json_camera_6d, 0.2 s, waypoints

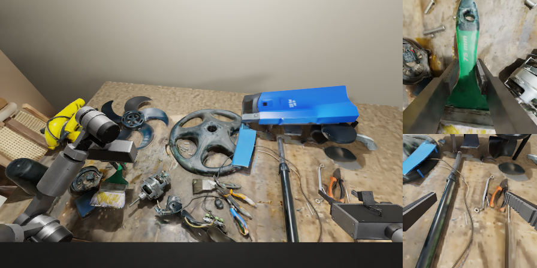R 416 181 582, 3 -16 99, 100 0 -3, 92. L -309 129 734, -7 56 82, 100 9 3, 23. Base. Camera 731, -1 -66 -75
{"right": {"position": [0.416, 0.181, 0.582], "rotation": [-0.008, -0.987, -0.160, 1.000, -0.003, -0.031], "gripper": 0.092}, "left": {"position": [-0.309, 0.129, 0.734], "rotation": [0.055, -0.823, 0.566, 0.996, 0.086, 0.029], "gripper": 0.023}, "base": [0.000, 0.000, 0.000]}

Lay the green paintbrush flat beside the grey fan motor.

{"right": {"position": [0.416, 0.181, 0.582], "rotation": [-0.007, -0.987, -0.160, 1.000, -0.002, -0.031], "gripper": 0.092}, "left": {"position": [-0.301, 0.152, 0.735], "rotation": [0.109, -0.828, 0.550, 0.992, 0.126, -0.008], "gripper": 0.000}, "base": [0.000, 0.000, 0.001]}
